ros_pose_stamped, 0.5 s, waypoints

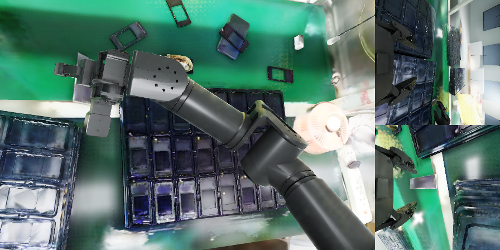R 582 -3 62, 34 14 -93, 42 86 29, 92. L 482 448 219, 76 -30 -58, -37 -93 -1, 92. Camera 341 80 845, 3 -37 -93, -37 -87 33
right_pose: {position: {x: 0.5819, y: -0.0031, z: 0.0624}, orientation: {x: 0.236, y: 0.953, z: 0.113, w: 0.152}}
right_gripper: {position: 0.0924}
left_pose: {position: {x: 0.4824, y: 0.4481, z: 0.2191}, orientation: {x: 0.873, y: -0.169, z: 0.451, w: 0.084}}
left_gripper: {position: 0.0924}

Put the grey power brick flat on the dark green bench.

right_pose: {position: {x: 0.5880, y: -0.0110, z: 0.0596}, orientation: {x: 0.181, y: 0.965, z: 0.077, w: 0.172}}
